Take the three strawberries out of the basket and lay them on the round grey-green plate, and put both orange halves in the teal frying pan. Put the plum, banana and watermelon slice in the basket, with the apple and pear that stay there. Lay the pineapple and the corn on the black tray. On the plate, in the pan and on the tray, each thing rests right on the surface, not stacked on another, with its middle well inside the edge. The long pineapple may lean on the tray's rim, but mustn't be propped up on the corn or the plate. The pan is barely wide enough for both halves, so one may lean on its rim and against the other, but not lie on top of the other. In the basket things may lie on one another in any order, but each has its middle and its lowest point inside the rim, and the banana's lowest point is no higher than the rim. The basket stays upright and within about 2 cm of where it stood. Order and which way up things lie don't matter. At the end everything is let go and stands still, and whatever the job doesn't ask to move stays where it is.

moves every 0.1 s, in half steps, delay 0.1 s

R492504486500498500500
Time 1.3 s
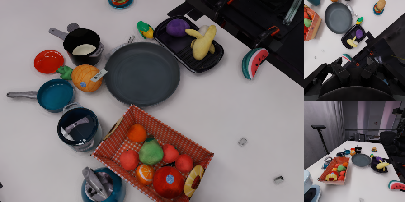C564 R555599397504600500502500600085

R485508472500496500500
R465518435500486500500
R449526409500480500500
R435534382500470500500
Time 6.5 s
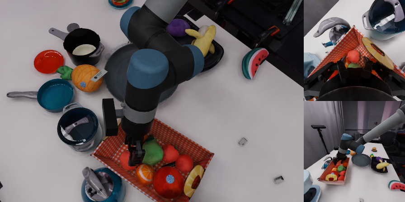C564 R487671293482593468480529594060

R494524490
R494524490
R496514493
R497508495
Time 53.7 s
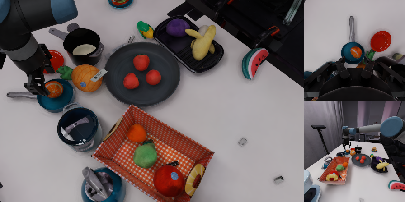C564 R428663345505600500499500600066

R583442440498448492500
R593448434498438489500
R605444427498424485500
R614442421497412483500
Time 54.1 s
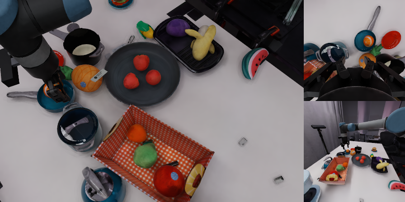C564 R444654334512599502463502593066

R612440422497410483500
R610438423497408483500
R609438424497408483500
R609442424497408483500
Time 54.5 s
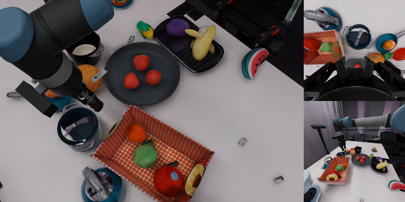C564 R465645320520597510419511558066

R609446424497410483500
R595472433497410483500
R582496438497412483500
R552546454498418485500
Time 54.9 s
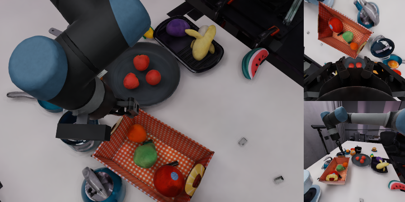C564 R484638307522595521402521505066

R532576464498426485500
R506598482498442489500
R497596490499456491500
R492574498500474496500
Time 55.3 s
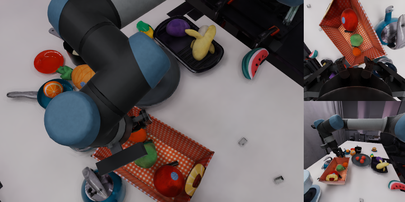C564 R489650302519594529412529463066

R496552498500484496500
R499522498499494498500
R502512499
R502502499
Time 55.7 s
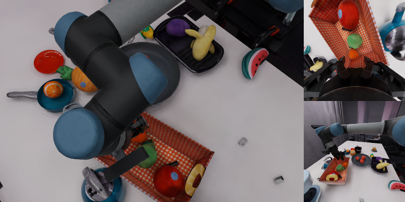C564 R488659301518594530416531455066

hold
hold
hold
hold
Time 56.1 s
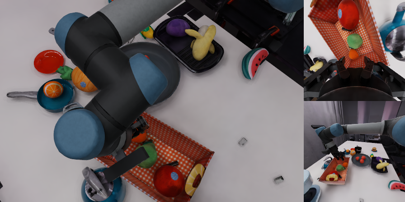C564 R488659301518594530416531455066

R502508503502486499500
R504516507502474496500
R507528512505448492500
R508532514504434491500
R508538516503446493500
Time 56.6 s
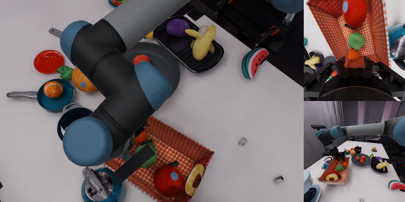C564 R489663303515592535428534440066

R506536517501470497500
R503534517500492500500
R503532517
R502528515
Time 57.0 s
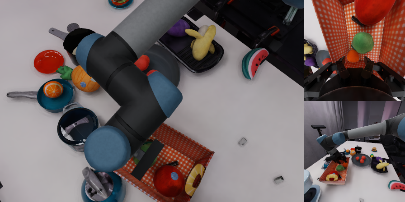C564 R490671306510592539442537427066

R501524513
R498518513
R497516511
R496508509
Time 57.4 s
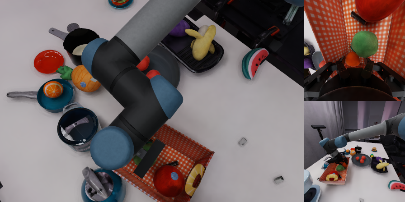C564 R491677308510592539442537427066

R497502507
R497492507501502502460
R500486507501502502460
R499486505500500500460
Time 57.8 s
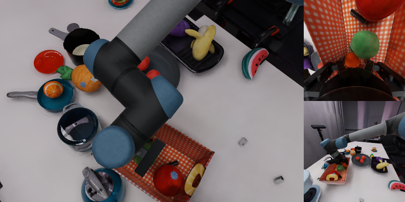C564 R491678309510592539442537428057

R498490504498500501460
R497494502498500501461
R497494502501502502460
R497494502500500500460
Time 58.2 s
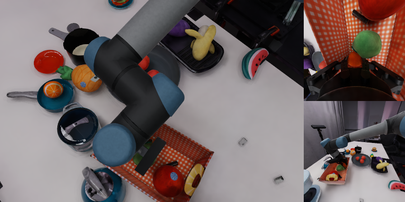C564 R492677309509592539442536427040

R497496502
hold
hold
hold
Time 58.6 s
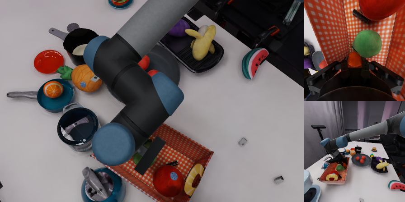C564 R491677309509592538442536427040

R498482501
R500464500
R500436500500498500490
R499422498500494500490
R497392499497474495490
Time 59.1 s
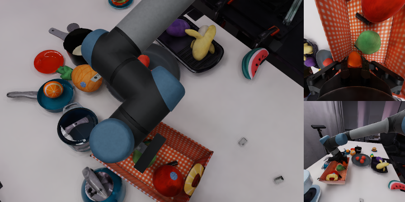C564 R491670310510592539442537427040

R498372497495454491490
R498354497493428488490
R496352498492416486490
R484376505492408484490
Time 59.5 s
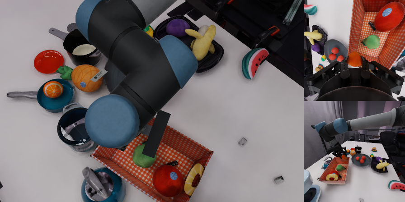C564 R491647310503592538470537412040

R473404509491408482490
R453446519491406482490
R441470526491406482490
R425504534492406484490
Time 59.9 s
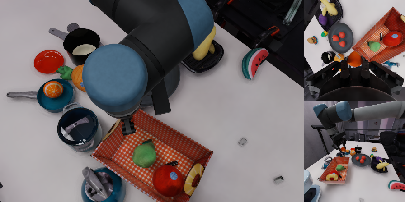C564 R485632312493595531528532409040

R416522539491406482490
R405538544491406482490
R403542545491406482490
R400546547491406482490
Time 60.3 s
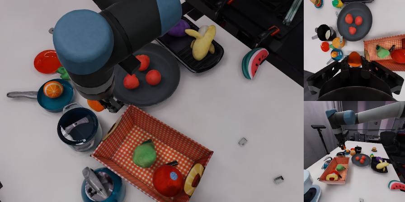C564 R469635319488597520577522440040

R400552547493406481490
R400554547494410483490
R402554546492416484490
R402560546493422485490
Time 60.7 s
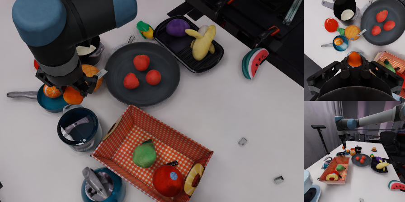C564 R451643328491599509599510492040

R399566545493428485490
R418576538494434487490
R436578530494440487490
R469566514497458490490
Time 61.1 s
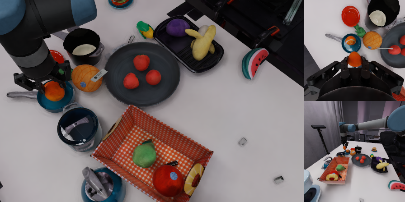C564 R434655335497600502593502536040

R484550505497474495490
R498528501499490498490
R498518501
R501510502
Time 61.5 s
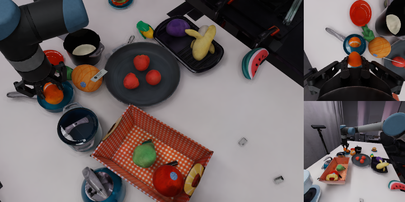C564 R431661337499600500586501550040

R503510501
R502508499
R500504500
hold
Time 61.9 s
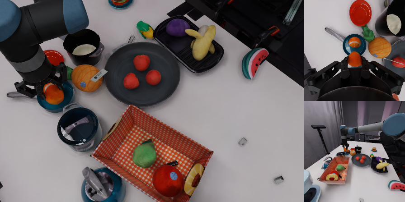C564 R431662337500600500586500550040

hold
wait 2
R502514499499498498490
R501526502499494498490
R500540504500492500490
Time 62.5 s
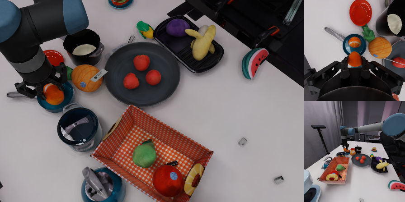C564 R431664337500600500586500551040

R498544508500492500490
R496544509
R495538510
R495534510
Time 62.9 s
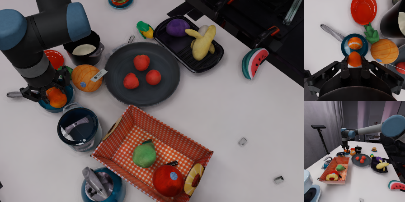C564 R431670338500600499584500555040

R496534509
R499530505
R500528504
R503524505
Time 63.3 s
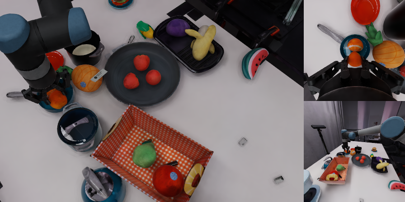C564 R429674339499600499584501555040

R503522505
R506520506502500496519
R506518506502500496519
R506518506502500496519
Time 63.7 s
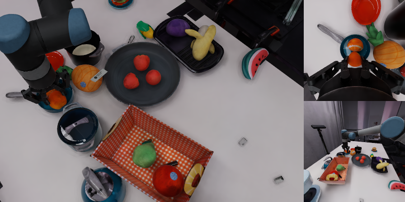C564 R429674338499600499584501555042

R505516504501500497513
R503512505
R502506503
hold
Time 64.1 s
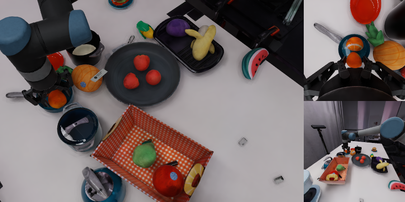C564 R430676339500600499584500555058

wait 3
R500484500
R500468500
R506432506500492500500
R511404510501484502500
